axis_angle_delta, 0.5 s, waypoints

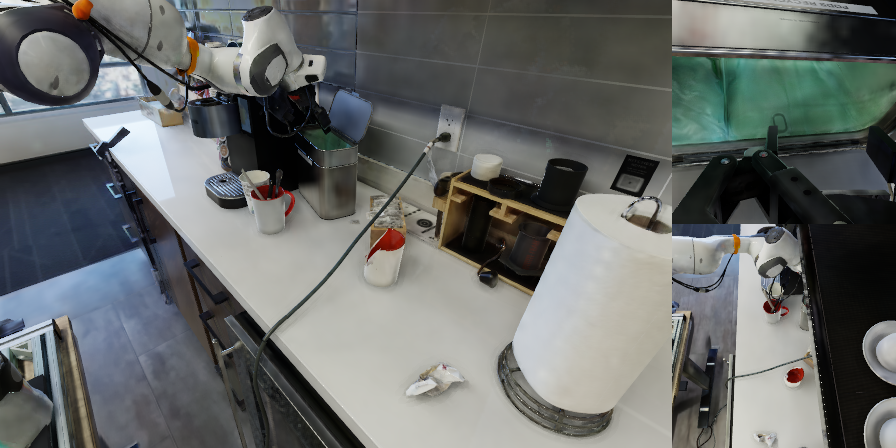R 830 220 240, 56 14 -82, 5 98 20, 66. Camera 249 -579 530, 53 66 -54, 78 -62 0

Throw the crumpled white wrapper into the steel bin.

position: -6.0 -2.8 1.9; rotation: -0.16 0.95 -0.28 0.9; gripper: 8.8
